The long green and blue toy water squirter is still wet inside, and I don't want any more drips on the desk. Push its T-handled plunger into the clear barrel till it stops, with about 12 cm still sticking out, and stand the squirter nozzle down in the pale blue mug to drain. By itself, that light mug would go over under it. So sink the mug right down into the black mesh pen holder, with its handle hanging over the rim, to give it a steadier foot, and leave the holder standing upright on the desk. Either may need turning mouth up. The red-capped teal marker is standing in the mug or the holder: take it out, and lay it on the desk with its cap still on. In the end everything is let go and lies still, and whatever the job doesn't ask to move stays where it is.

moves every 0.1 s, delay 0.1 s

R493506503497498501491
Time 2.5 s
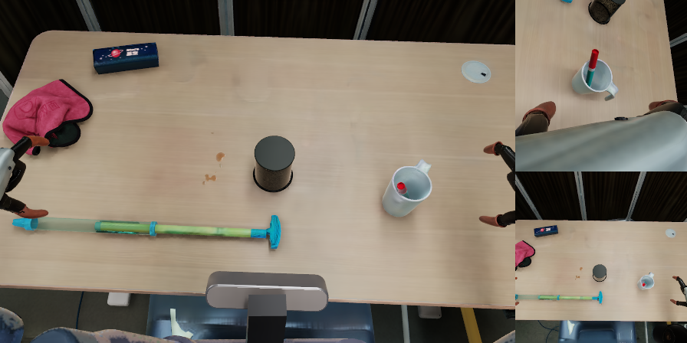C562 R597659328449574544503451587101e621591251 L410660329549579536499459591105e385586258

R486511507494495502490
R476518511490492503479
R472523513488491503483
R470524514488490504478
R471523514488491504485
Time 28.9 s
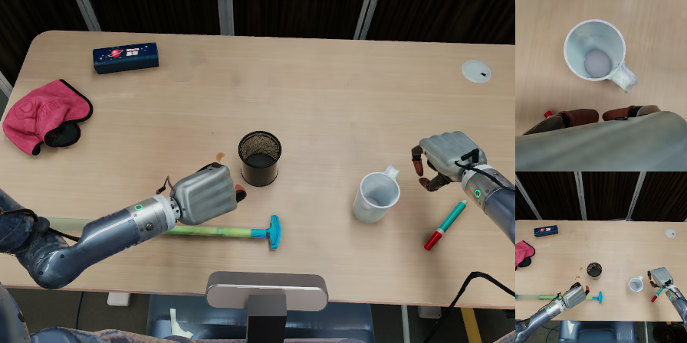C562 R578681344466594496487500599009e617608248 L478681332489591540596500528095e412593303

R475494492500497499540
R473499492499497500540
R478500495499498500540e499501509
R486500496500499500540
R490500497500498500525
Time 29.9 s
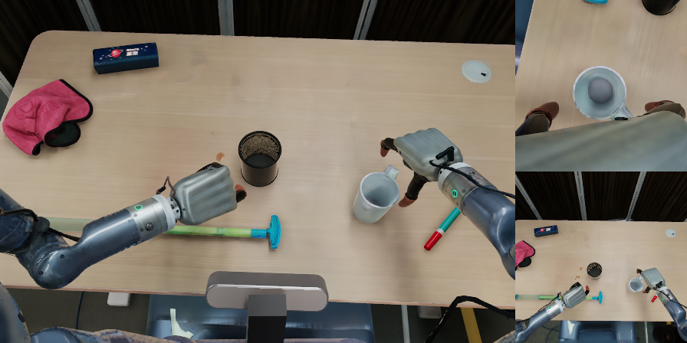C562 R565677341466594494481499598095e617607251 L478681332489591540596500528095e412593303

R497510498
R494519497499501499500
R492525497
R492524498
R494518498
R496513499
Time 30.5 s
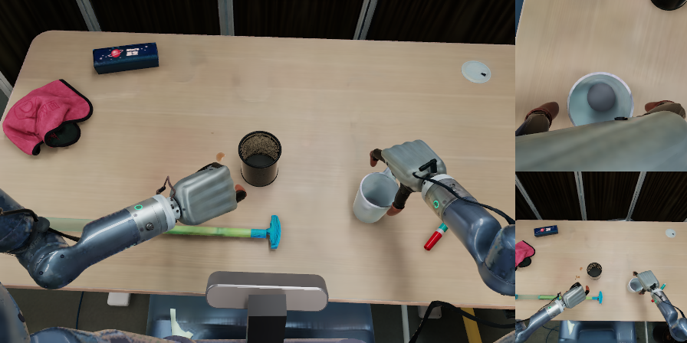C562 R562686340467594494482500598095e613615250 L478681332489591540596500528095e412593303

R499506500500500500460
R501503499500500500460
R501501500500500500460
R501501500500500500460
R501501500500500500460
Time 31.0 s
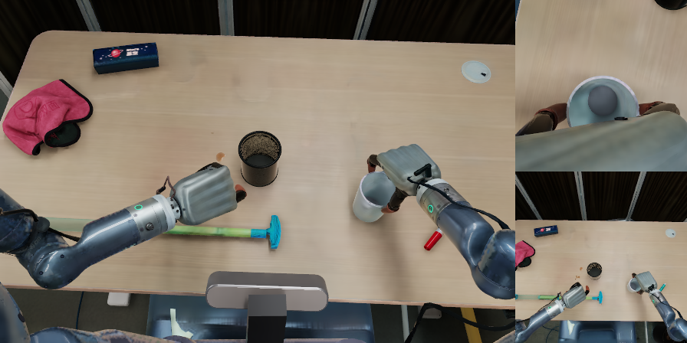C562 R561689340466594494481500598076e612617250 L478681332489591540596500528095e412593303

R501501500500500500460
hold
hold
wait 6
R501490500
R501480500
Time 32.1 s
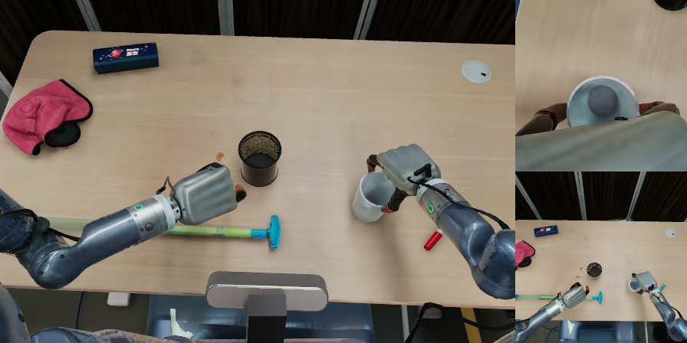C562 R561688340466594494481500598076e612616251 L478681332489591540596500528095e412593303

R492467507
R485461512
R474455519
R469454524500498500490e496464555
R465451527501497500490e490459557
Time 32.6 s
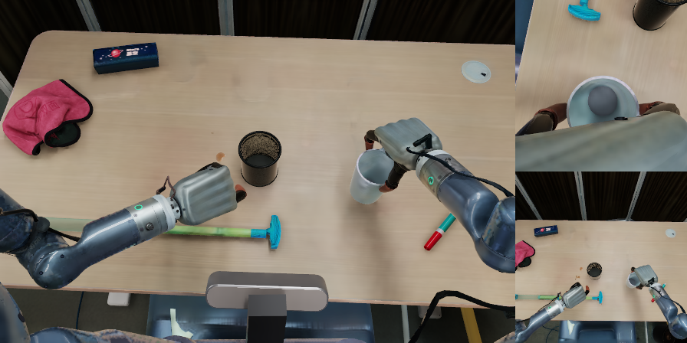C562 R555671345466594493482501598076e615604263 L478681332489591540596500528095e412593303

R466452527501497499490
R463452526
R462453526501498500490
R455466524501497500490
R447478521501497500490
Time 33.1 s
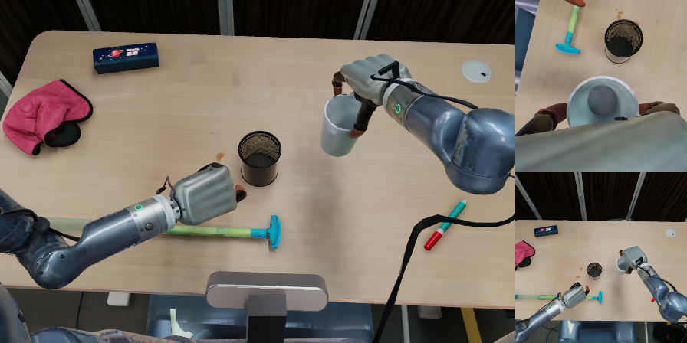C562 R537649359467594492479500598076e605587288 L478681332489591540596500528095e412593303

R443501510500496501490
R444518502500496500490e457515527
R454528497e461518520
R461524498501497499490
R470520498
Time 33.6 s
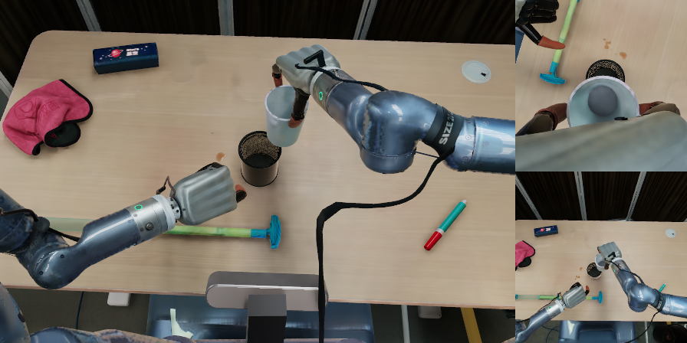C562 R512653364467594491475500597076e586591303 L478681332489591540596500528095e412593303

R475516498
R482510499500498500490
R488506499
R494502500
R496501499
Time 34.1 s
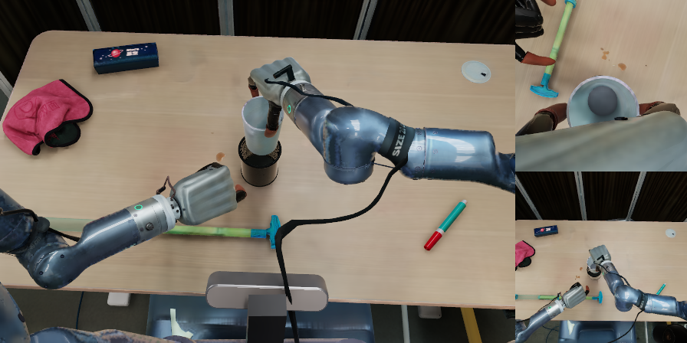C562 R503660363467594490473501596076e577597305 L478681332489591540596500528095e412593303

R498499500
R498499500
R498499500
R498499499
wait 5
R500509499501500499490
R500519497
R502532497
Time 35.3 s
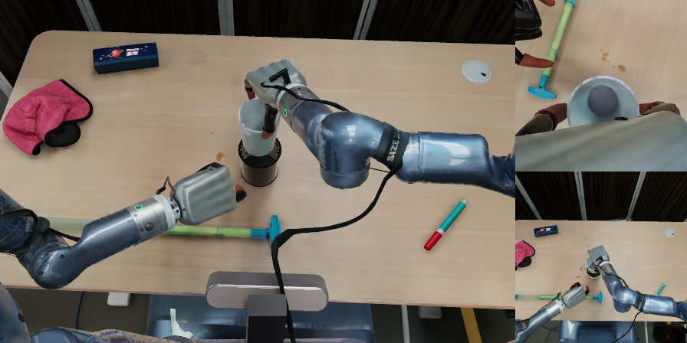C562 R501662363468594491472500596076e576599305 L478681332489591540596500528095e412593303

R502537500500500499490
R502538500
R501535500
R501530500
R501525500
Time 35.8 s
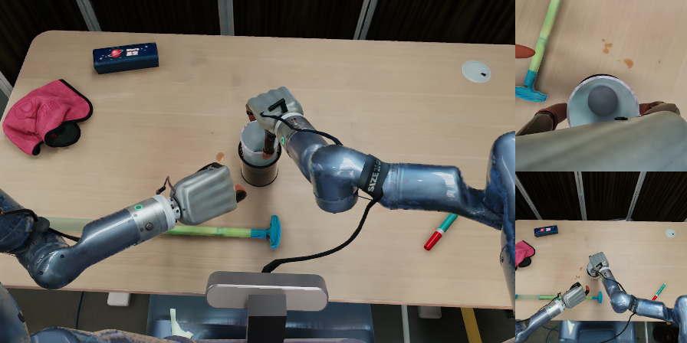C562 R502680363469594491472500596076e574610301 L478681332489591540596500528095e412593303

R500517500
R501513500
R501507500
R502503500
R503503500e498497502
